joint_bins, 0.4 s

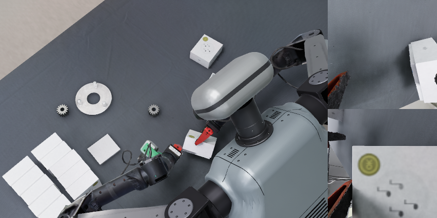R joints -6 131 -43 -54 -35 76, 223 -36 61, 6 81 -58, 31 -57 -76, 88. L joints -6 135 -24 55 80 -116, 223 97 99, 21 -46 -86, 9 -87 49, 91. Camera -81 399 1390, 32 -28 -90, -66 -75 0

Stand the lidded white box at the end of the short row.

128 128 128 128 128 128 128 141 150 131 161 144 72 255
